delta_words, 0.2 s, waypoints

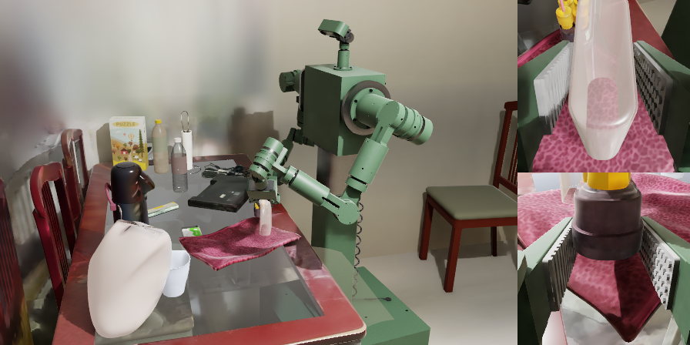R 10 814 1818, -11 20 -97, -99 0 11, 40. L 25 723 1660, 8 63 77, 99 0 -10, 37. Camera 878, 0 34 94, 100 0 0

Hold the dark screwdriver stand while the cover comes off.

R right 0 tipaway 0 close 10 L right 1 down 14 tipaway 0 close 11
